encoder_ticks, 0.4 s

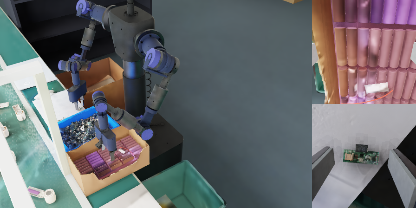R joints 123 -92 -115 -92 13 118 105, 332 -100 23, 6 1 -100, -86 -50 -6, 53. L joints 58 81 -92 -109 -11 140 -20, 416 489 136, 2 3 -100, 4 -100 -3, 90. Camera 822 1504 1324, -45 -64 -63, -82 58 0
3445,996,739,1001,2193,3392,3245,53,2713,2968,1004,807,1921,3638,1819,90

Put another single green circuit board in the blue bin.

3441,999,736,1013,2194,3380,3242,52,2711,2969,1007,809,1922,3638,1818,90
